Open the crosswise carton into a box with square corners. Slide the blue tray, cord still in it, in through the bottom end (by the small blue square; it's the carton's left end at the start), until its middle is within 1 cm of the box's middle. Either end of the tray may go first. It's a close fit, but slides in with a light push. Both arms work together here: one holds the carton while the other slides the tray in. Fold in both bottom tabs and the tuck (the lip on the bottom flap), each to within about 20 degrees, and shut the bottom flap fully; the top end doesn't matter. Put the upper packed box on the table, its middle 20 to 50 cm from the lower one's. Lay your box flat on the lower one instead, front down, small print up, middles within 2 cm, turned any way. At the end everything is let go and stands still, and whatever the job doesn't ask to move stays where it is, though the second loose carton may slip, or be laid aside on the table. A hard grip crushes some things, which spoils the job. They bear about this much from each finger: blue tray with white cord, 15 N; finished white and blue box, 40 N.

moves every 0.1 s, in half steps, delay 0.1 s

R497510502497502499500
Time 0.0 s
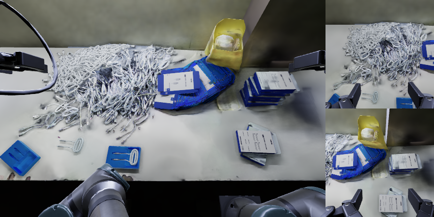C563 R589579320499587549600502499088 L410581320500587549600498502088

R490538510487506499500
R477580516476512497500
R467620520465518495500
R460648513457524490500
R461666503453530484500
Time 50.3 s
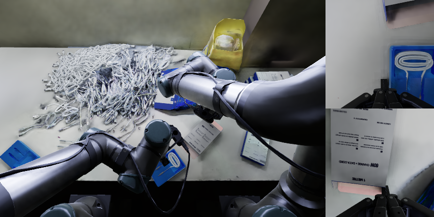C563 R550682332503600503421500562001 L492682285500600500558500418000

L506500477498484501500
L506500477498484501500
L509500474500482500500
L508502476500484500500
L500494490500492500500
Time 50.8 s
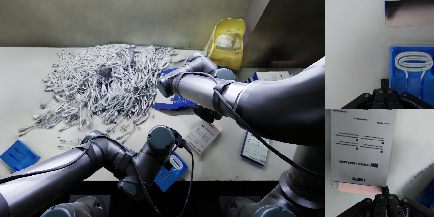C563 R550682332503600503421500562001 L495683279500600500570500429000

L493484505
L493462505
L495446503
L505436472504500495500
L512440443509500492500
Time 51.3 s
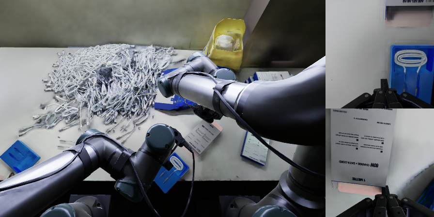C563 R550682332503600503421500562001 L494674278500600500571500429000

L520444419511500488500
L517446418511500488500
L517446418511500488500
L516446417512500489500
L516446417512500489500
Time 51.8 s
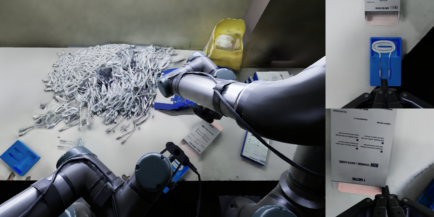C563 R550682332503600503421500562001 L498662262509599509571500429000

L515446419512500489500
L509466450507500493500
L503486479
hold
hold
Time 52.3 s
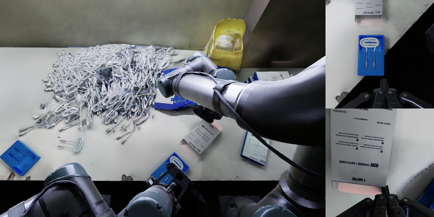C563 R550682332503600503421500562001 L500654250515598515571500429000

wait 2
L499512498497500502500
L498524497495502506500
L497534495493502507500
R500498500 L497536495495502506500
L497536495495502506500
L497536495495502506500
R500498500 L498534494493502507500
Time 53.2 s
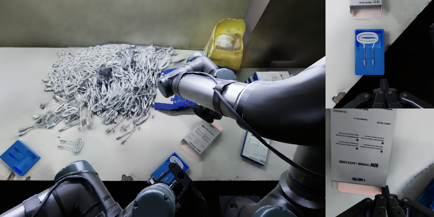C563 R550682332503600503421501562001 L500662249510599510569500428000

L498528494496500505500
R499498498 L499528496495500506500
R499498496 L498528497496500505500
R499498496 L495534496493502507500
R498500494 L497532495495502506500
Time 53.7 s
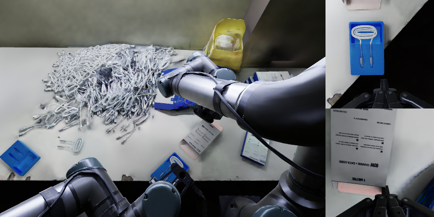C563 R550682332503600503421500562001 L500668248506600506569500428000

R498500494501502497500 L497534495493502507500
R498500494 L497534495495502506500
R498500494 L497536495495502506500
R499500496 L497530495493500505500
R498498489 L498528497
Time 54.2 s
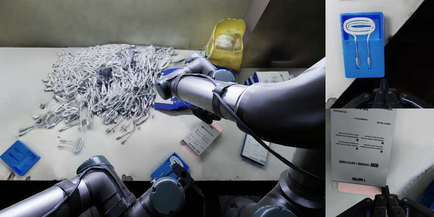C563 R549682331504600503422501562001 L499675247501600501568500427000

R496498483 L499528498
R493498478 L499526498
R493500478502502499500 L497520499
R494500480 L497512499
R494498480 L499512498
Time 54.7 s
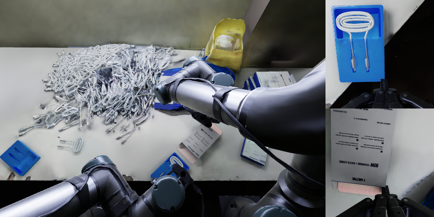C563 R548681327504600504422501563001 L499680247500600500568500427000

R497498488 L499510498
R498500494 L499510498
R494502495 L499506498
R490502490 L499504498
R487502487
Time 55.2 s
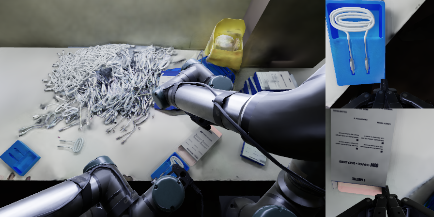C563 R546681324505600504422501563001 L499681247500600499568500427000

R487500487
R487500487
R487502487
R492504491 L499498498
R497504495
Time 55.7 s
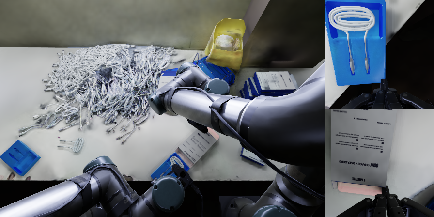C563 R544681322505600504422501563001 L499682247500600499568500427000

R501502497502502499500 L500494500
L500492500
L501488502
L501486502
L494486495
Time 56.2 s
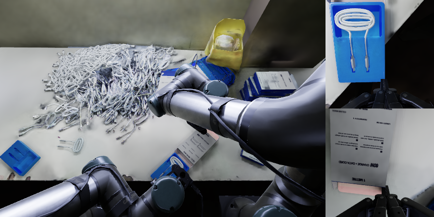C563 R543682321505600504423501564001 L499680247500600499568500427000

L484490487
L483494485
L483502497500500500540
L484506508500500500540
L483508514500500500540
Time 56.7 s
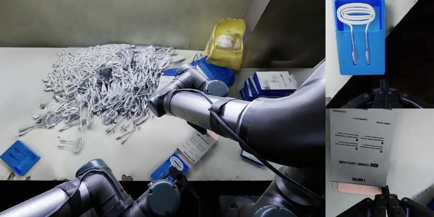C563 R544682321505600504423501564001 L496679245500600499568500427007

L485506513502500499540
L485506513503500501539
L485506510501500502525
L490504510500500500513
L491504508
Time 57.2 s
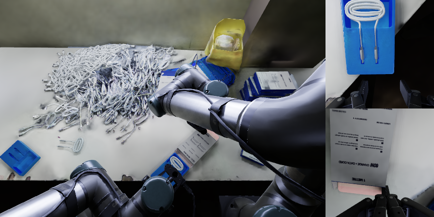C563 R544682321505600505423501564001 L492681248500600500568500427064

L491502508
L492502510
L494500509
L494502509
L493502507
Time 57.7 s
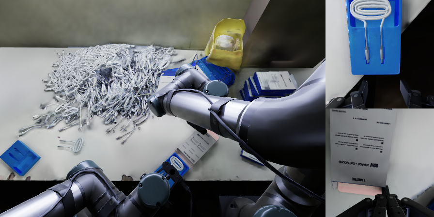C563 R544682321505600505423501564001 L490681249500600500568500427064

L495502506
L495500506
L496500505
L495500506
L496500505
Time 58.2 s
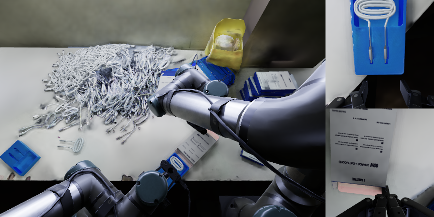C563 R544682321505600505423501564001 L489682251500600500568500427064

L497500507
L496500505
L496502505
L498504504
L499504503
